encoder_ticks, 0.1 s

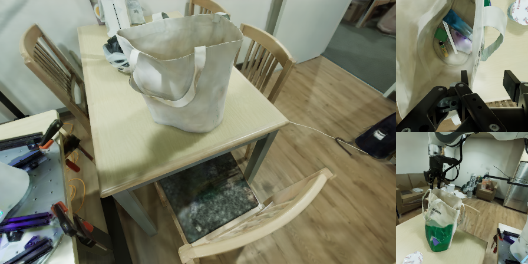R joints 13 12 -2 -94 2 106 23, 616 120 433, 1 4 -100, 22 97 4, 48. Camera 361 -421 590, 31 55 -78, 87 -49 0
2192,2182,2020,982,2072,3251,2314,48

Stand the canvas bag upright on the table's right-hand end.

2192,2183,2020,985,2072,3251,2319,48
